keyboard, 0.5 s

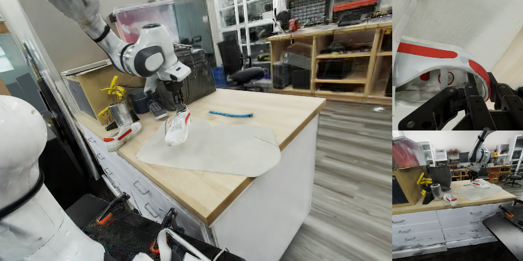R -126 304 803, 2 96 27, -1 -27 96, 19. Camera 431, -10 46 88, 98 21 0

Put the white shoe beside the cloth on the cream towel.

> d21 f48 w3 e13 x18
